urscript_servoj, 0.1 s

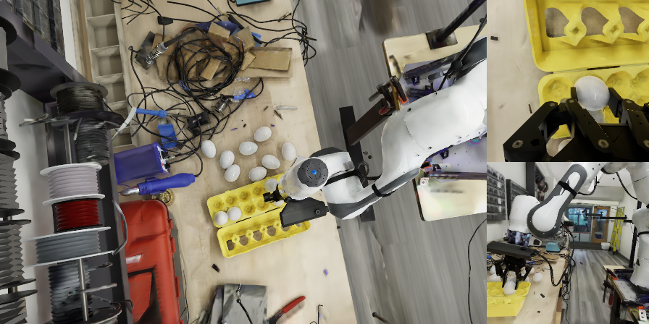R joints 15 30 0 -117 7 157 93, 621 166 59, 16 9 -98, 98 8 17, 44. Camera 749 219 1263, -3 -15 -99, -99 17 0
servoj([0.2654, 0.5181, -0.0077, -2.0393, 0.1211, 2.7466, 1.6290])
rq_move(128)

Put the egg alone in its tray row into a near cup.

servoj([0.2644, 0.5587, -0.0070, -2.0086, 0.1226, 2.7701, 1.6265])
rq_move(160)
